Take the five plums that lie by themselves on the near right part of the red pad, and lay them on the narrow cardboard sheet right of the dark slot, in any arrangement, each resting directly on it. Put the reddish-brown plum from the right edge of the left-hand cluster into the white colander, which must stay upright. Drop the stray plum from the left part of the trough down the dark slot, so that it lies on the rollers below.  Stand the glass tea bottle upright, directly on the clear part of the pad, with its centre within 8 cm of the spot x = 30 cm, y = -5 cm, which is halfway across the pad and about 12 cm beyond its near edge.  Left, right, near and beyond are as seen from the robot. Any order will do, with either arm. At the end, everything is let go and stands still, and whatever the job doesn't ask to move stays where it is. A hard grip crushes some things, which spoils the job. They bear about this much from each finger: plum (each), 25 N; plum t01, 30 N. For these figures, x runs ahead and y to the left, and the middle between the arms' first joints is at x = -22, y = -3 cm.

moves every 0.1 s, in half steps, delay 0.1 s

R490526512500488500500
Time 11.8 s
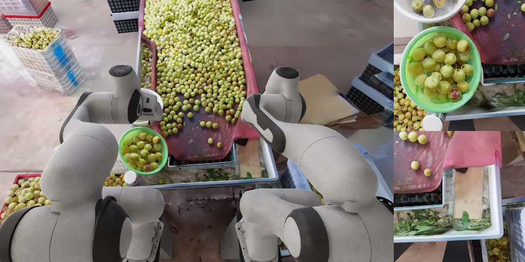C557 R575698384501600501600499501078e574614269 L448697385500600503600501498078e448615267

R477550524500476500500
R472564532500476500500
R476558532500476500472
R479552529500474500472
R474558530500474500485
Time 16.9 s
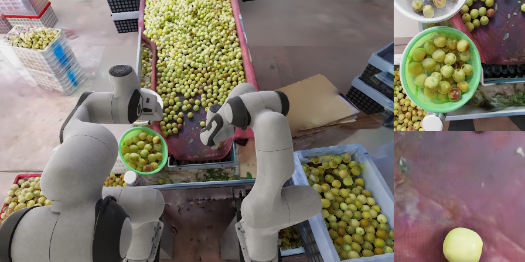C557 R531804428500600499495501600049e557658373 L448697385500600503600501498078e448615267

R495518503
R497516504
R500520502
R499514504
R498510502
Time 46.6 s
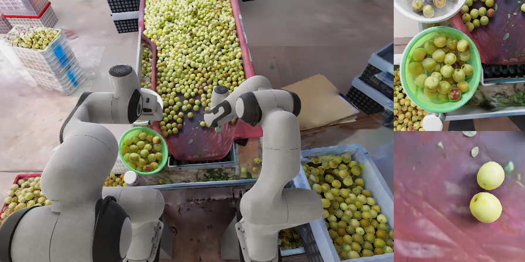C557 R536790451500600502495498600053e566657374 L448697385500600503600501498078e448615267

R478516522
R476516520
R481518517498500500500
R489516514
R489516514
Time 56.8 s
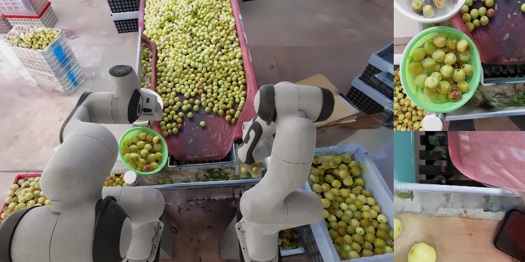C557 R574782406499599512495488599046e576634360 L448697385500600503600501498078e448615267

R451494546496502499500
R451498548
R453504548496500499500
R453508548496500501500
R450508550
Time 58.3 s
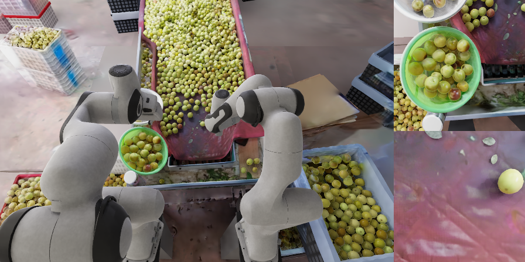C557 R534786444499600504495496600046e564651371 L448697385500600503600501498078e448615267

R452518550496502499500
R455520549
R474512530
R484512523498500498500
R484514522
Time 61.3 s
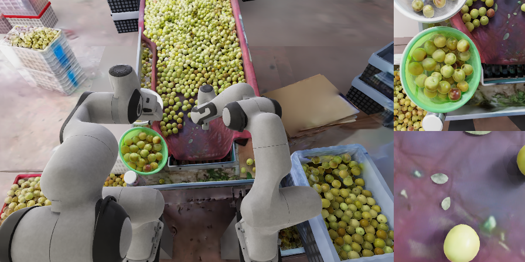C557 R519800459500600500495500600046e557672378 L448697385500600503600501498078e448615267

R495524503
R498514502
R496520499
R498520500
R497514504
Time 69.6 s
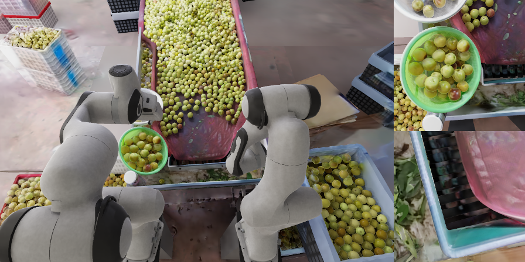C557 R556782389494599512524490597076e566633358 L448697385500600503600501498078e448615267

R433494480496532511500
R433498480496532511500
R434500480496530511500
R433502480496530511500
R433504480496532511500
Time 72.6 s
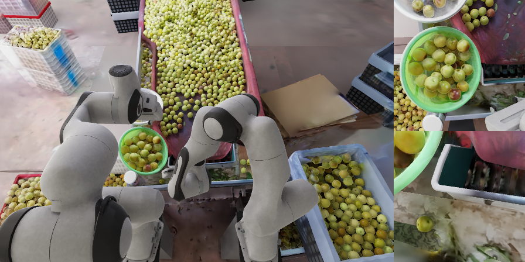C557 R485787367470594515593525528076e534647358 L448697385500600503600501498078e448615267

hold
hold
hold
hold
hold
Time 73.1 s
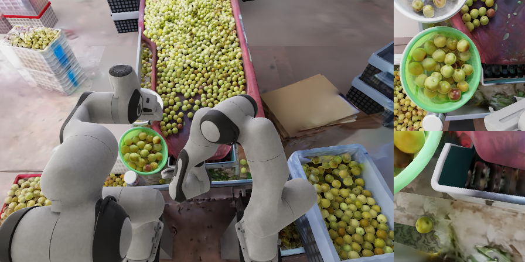C557 R484787367470594515593525528076e532648356 L448697385500600503600501498078e448615267

R498502500e496500497
R492506501500502502500e489504496
R484514501e477510490
R477522502500504502500e468518486
R473530503498504502500e458524482
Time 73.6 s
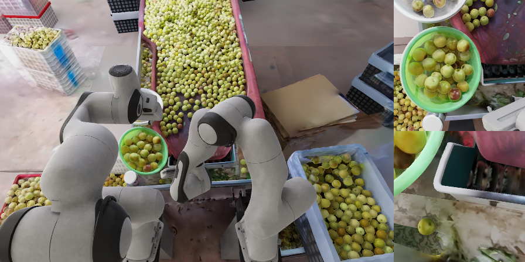C557 R482789367469594515593526526076e528649354 L448697385500600503600501498078e448615267

R471532503497504504500e453524477
R471532505e450526471
R469530501e449528467
R469528501e450528463
R473526501e452526459
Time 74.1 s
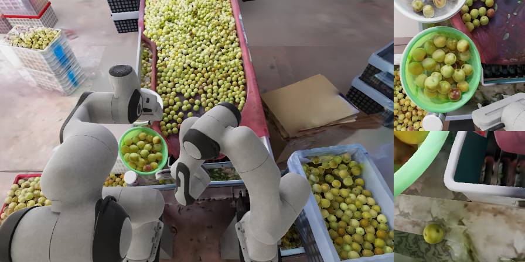C557 R474796367468594515593528524076e517655347 L448697385500600503600501498078e448615267

R477524502e456526460
R479520502502500498500e460522460
R481514503503498496500e466518461
R486510501e474514465
R489506502e480512474
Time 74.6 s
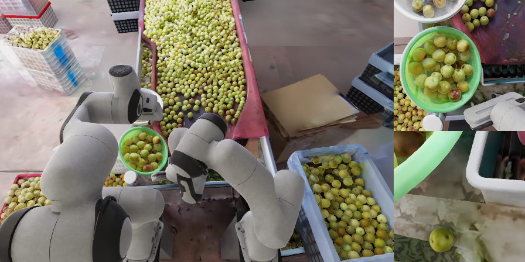C557 R469800367470594516593526525076e508659338 L448697385500600503600501498078e448615267

R494506501502498500500e488510488
R498504500e495506495
hold
hold
hold
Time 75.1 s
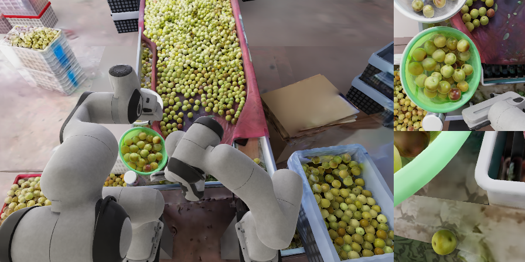C557 R469801368470594516593525526076e506661336 L448697385500600503600501498078e448615267

hold
R498516502500502498500
R495530503
R491540503501502494500
R490540500502504490500
R488534500500504486500
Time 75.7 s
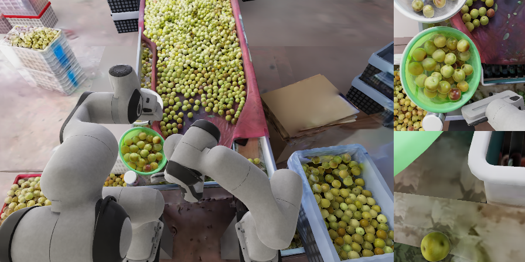C557 R469808368474595517595521525076e504666335 L448697385500600503600501498078e448615267

R487530502502504486500
R493518505501504492500
R493516503502502490500
R494516501500502486500
R491512503502504488500
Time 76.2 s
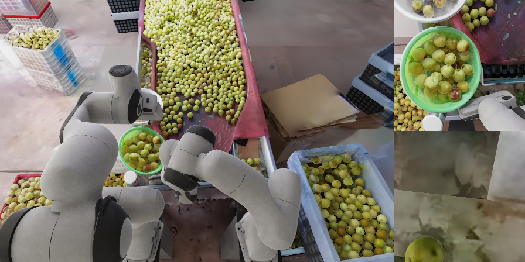C557 R467813369486597519597510523076e501669332 L448697385500600503600501498078e448615267

R492512501502504490500
R496514501500502488500
R491510503500502490500
R489508502502504488500
R496510501501504484500
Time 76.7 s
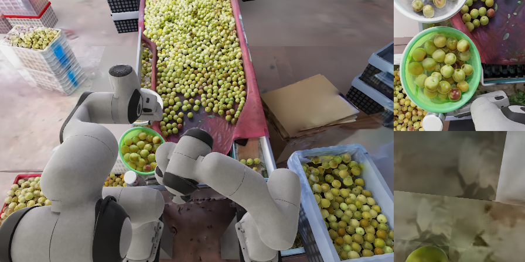C557 R465816369495598519598501520076e500670330 L448697385500600503600501498078e448615267

R490510500502504486500
R492504501501502494500
R502504500
R504502503500500500460
R500500502500500500460
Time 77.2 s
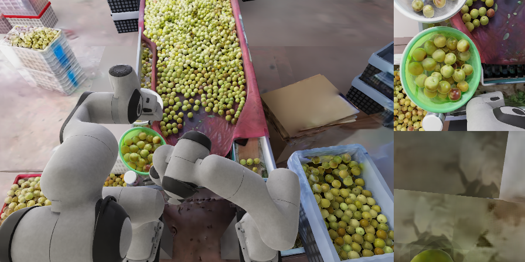C557 R464817369502598520598494518060e499670328 L448697385500600503600501498078e448615267

R500502500500500500467
R500502500500500500489
hold
hold
R508494501
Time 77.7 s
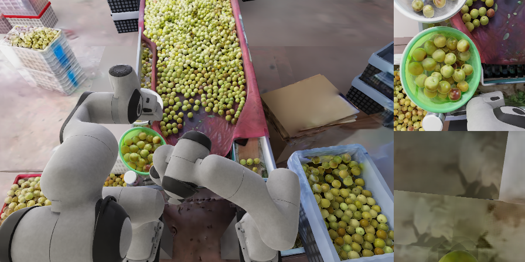C557 R465817369502598520598494518030e500669328 L448697385500600503600501498078e448615267

R516486501
R526480501
R529476499
R533478500
R536478500
R540470501
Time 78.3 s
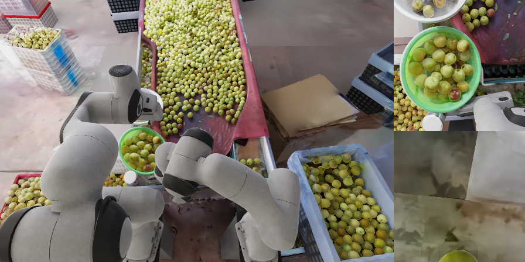C557 R472813370502598520598494518030e501664328 L448697385500600503600501498078e448615267

R541462499
R547450500498500500500
R551444501494502501500
R566430508492504501500
R577422514489504502500
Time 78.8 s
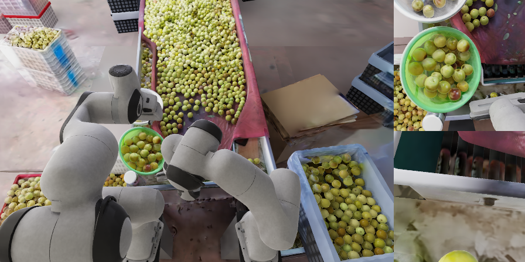C557 R485801371502598518598495517030e509652332 L448697385500600503600501498078e448615267

R577422524487504502500
R568430530488504500500
R549448543492502501500
R535462543492502501500
R524480549492502501500
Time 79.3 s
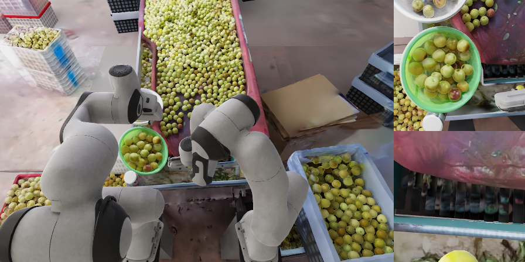C557 R501785380502600510599497513030e529637344 L448697385500600503600501498078e448615267

R520486560492502501500
R514508557494502501500
R510530545494502499500
R503554531494502501500
R502564525492502501500
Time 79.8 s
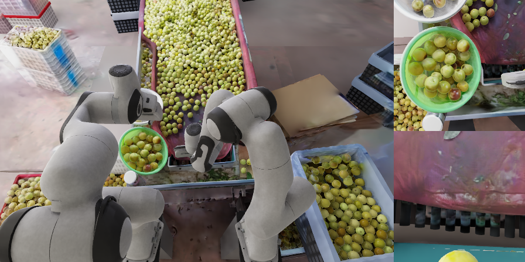C557 R505789394502600504599498511030e539641355 L448697385500600503600501498078e448615267

R501566514492502501500
R501568508494504501500
R496566499494504501500
R496564499494502501500
R497538504
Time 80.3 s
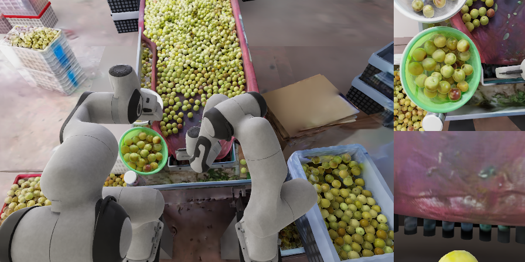C557 R506808395502600497600499509030e538655365 L448697385500600503600501498078e448615267

R497530504498502502500
R498528500
R498530498496502499500
R498526502
R497518504
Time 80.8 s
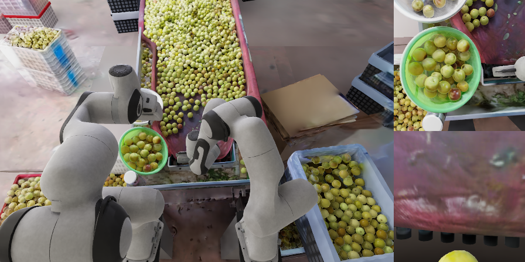C557 R506815395502600495600499508030e537664368 L448697385500600503600501498078e448615267

R498518500498500502500
R500518500
R500512502
R500512502498502500500
R498508500
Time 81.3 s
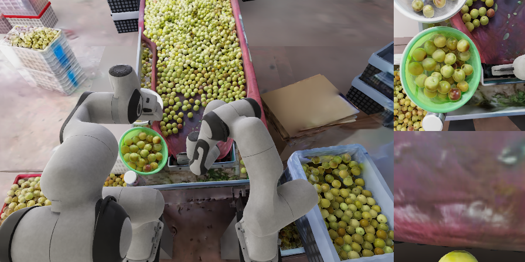C557 R506820395501600494600499507030e537668370 L448697385500600503600501498078e448615267

R498510500
R500510500
R500508500
hold
hold
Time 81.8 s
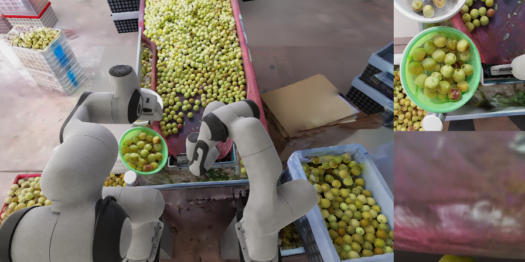C557 R506822395501600493600499507030e537669370 L448697385500600503600501498078e448615267

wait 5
R498498500498500502509
R498494500498500502509
R500466500500500500506 L509524516502490500500
R500438500 L518546534502482502500
R499424496 L525562543502480502500
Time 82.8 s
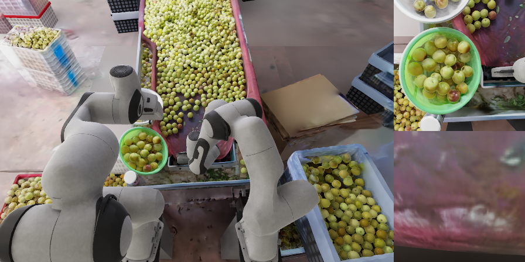C557 R505815396501600493600500507037e540664369 L450702388499600504600501505078e449614271

R501428496 L523556543502480502463
R502436498 L519548540504480503463
R507442497 L518544536504482503479
R509446497 L516542533502484502500
R519448493 L516544533502482502508
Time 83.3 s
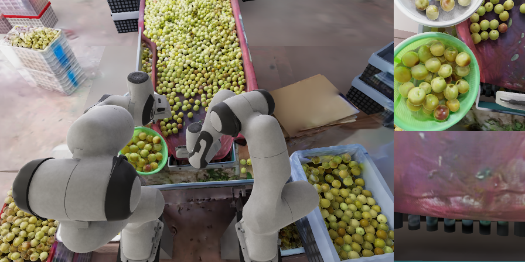C557 R506798396501600493600499507037e545648364 L456715397496600506597502522041e451609291

R527442495 L519550540504480503500
R538440495 L523556543504480503500
R538444493 L521554542502480502500
R542450491 L521552542502480502500
R542450491 L521552542504480503500
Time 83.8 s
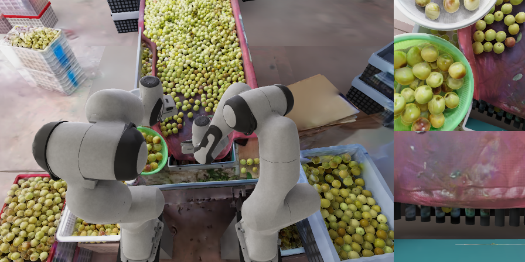C557 R516783394501600493600499507037e554635357 L461729407494600507591503541041e452609311

R546450492 L521554540504480503500
R546450492 L519554540504480503500
R546452492 L521554542502480502500
R546450494 L521554542502480502500
R546450492 L521552542503478505500
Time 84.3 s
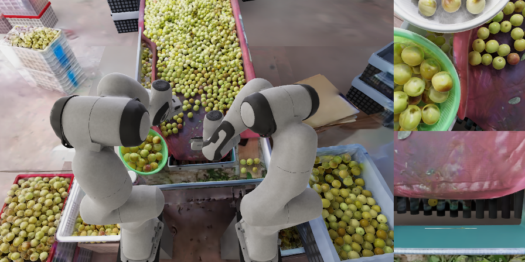C557 R528770393501600493600499507037e564624347 L467744417491599507582503557041e451614331

R546450492 L521552542503478505500
R544452492 L521554542504480503500
R544452494 L521554542504480503500
R546452492 L519554540504480503500
R546450492 L523554541504480503500
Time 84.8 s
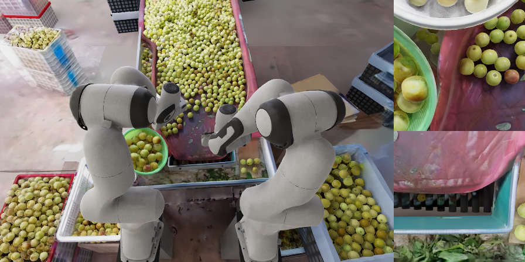C557 R541758391501600493600499507037e569615332 L472758427487599508569503573041e453624349

R546450492 L521554542504480503500
R544450494 L519554544503480505500
R544452494 L521554542504480503500
R546452494 L521554542502480502500
R548450494 L521556540502480502500
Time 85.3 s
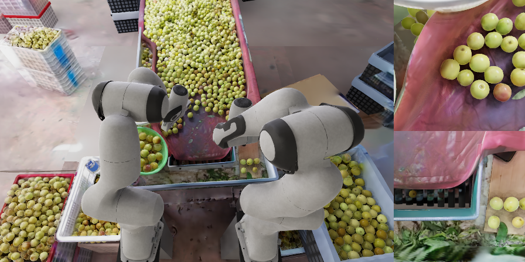C557 R554745389501600493600499507037e567610314 L478772437484598507553502585041e460636362

R548450494 L519554542503480505500
R546450494 L521554540503480505500
R546452494 L521556540502478502500
R546452494 L517554540502480502500
R527472497 L510532526502490502500
